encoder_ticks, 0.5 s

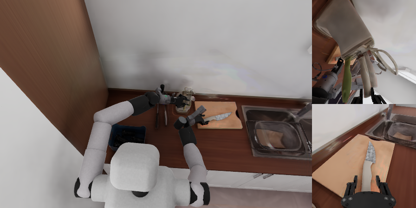R joints 32 16 -29 -61 51 2 -78, 574 -409 67, 42 -79 -43, -88 -47 0, 49. L joints -98 -3 123 -48 131 25 16, 569 -236 275, 23 -89 -39, 54 -22 82, 20. Camera -134 -42 1257, 56 0 -83, 5 -100 3
2411,2225,1723,1357,2628,2070,1163,49,936,2010,3446,1502,3538,2334,2227,20

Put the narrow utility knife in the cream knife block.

2411,2225,1723,1357,2628,2070,1163,50,932,2004,3455,1495,3542,2299,2217,16
